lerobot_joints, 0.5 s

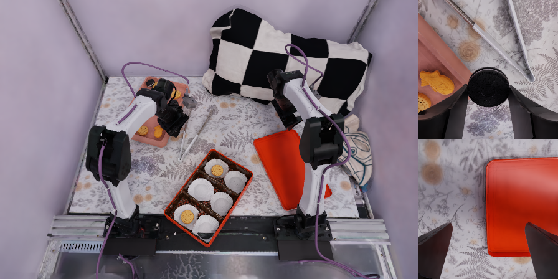R joints 11 120 106 -73 30 82, 413 -281 122, 14 -48 -87, -95 -30 1, 89. L joints -16 106 85 -51 16 32, 365 172 112, 21 -32 -92, -79 -62 4, 45. Camera -180 6 971, 50 2 -86, 1 -100 -2
{"right_j1.pos": 10.6, "right_j2.pos": 119.7, "right_j3.pos": 105.7, "right_j4.pos": -73.1, "right_j5.pos": 29.7, "right_j6.pos": 82.1, "right_grip.pos": 100, "left_j1.pos": -16.5, "left_j2.pos": 106.4, "left_j3.pos": 84.6, "left_j4.pos": -51.1, "left_j5.pos": 15.7, "left_j6.pos": 32.2, "left_grip.pos": 50}

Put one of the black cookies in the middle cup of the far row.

{"right_j1.pos": 10.6, "right_j2.pos": 119.7, "right_j3.pos": 105.7, "right_j4.pos": -73.1, "right_j5.pos": 29.7, "right_j6.pos": 82.1, "right_grip.pos": 100, "left_j1.pos": -26.6, "left_j2.pos": 93.2, "left_j3.pos": 70.1, "left_j4.pos": -44.2, "left_j5.pos": 9.0, "left_j6.pos": 15.2, "left_grip.pos": 37}
